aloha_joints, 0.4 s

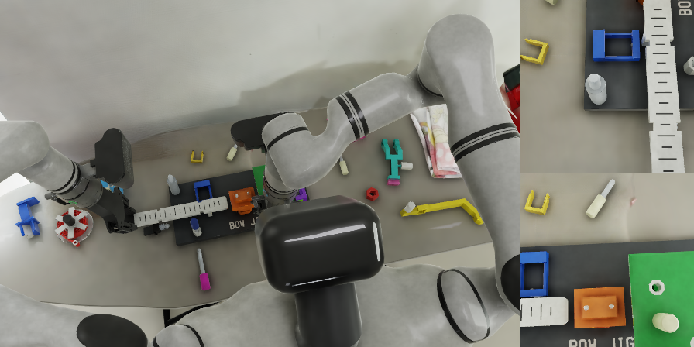R joints 99 86 -149 -98 -93 -76 281, 273 -10 82, 18 0 -98, 2 -100 0, 20. L joints -47 -50 142 84 69 64 -111, 322 272 54, 1 -26 -97, -100 -1 0, 28. Camera -61 85 870, 47 -9 -88, -20 -98 0
[-0.812, -0.877, 2.471, 1.474, 1.196, 1.109, -1.930, 0.45, 1.731, 1.508, -2.608, -1.718, -1.619, -1.320, 4.910, 0.32]

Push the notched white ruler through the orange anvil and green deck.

[-0.812, -0.877, 2.471, 1.474, 1.196, 1.109, -1.930, 0.00, 1.720, 1.527, -2.623, -1.710, -1.639, -1.306, 4.917, 0.00]
